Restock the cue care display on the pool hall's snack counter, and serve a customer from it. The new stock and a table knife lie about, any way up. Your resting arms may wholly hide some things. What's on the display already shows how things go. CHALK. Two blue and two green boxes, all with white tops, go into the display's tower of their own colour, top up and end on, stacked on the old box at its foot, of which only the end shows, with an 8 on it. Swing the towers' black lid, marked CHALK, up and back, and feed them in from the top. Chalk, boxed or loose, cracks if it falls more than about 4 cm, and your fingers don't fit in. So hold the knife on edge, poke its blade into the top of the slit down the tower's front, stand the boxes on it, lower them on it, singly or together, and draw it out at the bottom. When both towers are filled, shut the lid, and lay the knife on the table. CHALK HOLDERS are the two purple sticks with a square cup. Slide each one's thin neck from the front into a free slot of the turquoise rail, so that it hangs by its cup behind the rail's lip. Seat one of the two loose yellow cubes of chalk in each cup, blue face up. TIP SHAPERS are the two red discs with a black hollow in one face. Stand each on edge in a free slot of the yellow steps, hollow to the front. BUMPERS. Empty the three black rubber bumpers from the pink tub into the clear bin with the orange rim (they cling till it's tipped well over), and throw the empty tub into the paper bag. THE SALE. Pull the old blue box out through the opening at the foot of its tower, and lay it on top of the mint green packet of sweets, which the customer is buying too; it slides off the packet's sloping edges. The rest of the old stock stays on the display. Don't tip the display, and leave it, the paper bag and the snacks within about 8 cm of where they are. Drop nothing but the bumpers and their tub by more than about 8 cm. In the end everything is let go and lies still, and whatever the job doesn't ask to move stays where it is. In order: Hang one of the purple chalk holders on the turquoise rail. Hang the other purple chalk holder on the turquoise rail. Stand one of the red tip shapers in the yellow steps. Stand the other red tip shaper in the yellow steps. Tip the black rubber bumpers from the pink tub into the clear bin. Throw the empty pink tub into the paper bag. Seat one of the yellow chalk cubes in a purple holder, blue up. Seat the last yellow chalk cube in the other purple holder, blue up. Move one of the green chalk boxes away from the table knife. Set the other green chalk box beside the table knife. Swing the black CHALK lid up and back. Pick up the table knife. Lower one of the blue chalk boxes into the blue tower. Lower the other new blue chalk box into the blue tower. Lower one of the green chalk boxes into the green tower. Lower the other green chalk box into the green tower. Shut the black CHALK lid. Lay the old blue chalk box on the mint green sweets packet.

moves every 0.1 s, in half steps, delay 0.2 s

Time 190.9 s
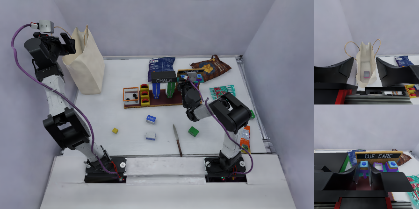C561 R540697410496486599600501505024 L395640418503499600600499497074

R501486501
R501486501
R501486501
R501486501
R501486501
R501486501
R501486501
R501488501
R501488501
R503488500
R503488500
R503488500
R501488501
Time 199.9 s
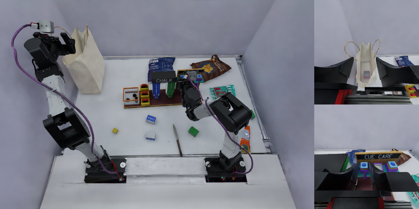C561 R540697410497487599600502503032 L395640418503499600600499497074

hold
R501494501
R500494500
R500494500
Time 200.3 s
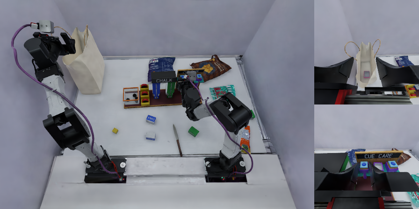C561 R540697410497489599600501503032 L395640418503499600600499497074

R501492501
R501492501
R500492500
R500492500
R500492500
R500492500
R500494500
R501494501
R500494500
R500496500
R502492493 L508522479487494501472
R504492483499502499500 L518544460477488502472
R504492480 L521554452470486503480
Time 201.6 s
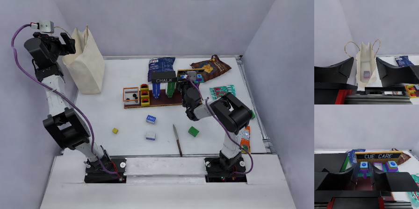C561 R540697410497488599600501503032 L395640418503500600600499497066

R503494473 L533566438466488504500
R500500470493500495500 L538574434463490504500
R499504469492500494500 L538588434459490502500
R499502472493500495500 L541592432457492503500
